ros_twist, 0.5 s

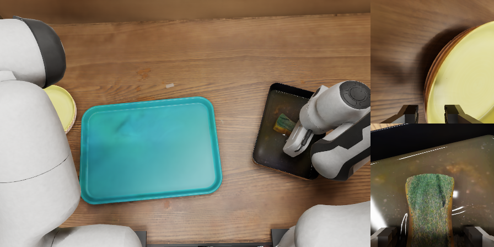R 340 -269 26, 9 13 -99, 84 -54 0, 69. L 390 577 46, -15 -40 -90, 17 -91 37, 27. Camera 29 37 905, 36 2 -93, -1 -100 -3

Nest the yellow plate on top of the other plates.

right_twist: {linear: {x: 0.003, y: 0.000, z: 0.045}, angular: {x: 0.00, y: 0.00, z: 0.00}}
right_gripper: {position: 0.068}
left_twist: {linear: {x: 0.011, y: 0.026, z: 0.059}, angular: {x: 0.00, y: 0.00, z: 0.00}}
left_gripper: {position: 0.028}
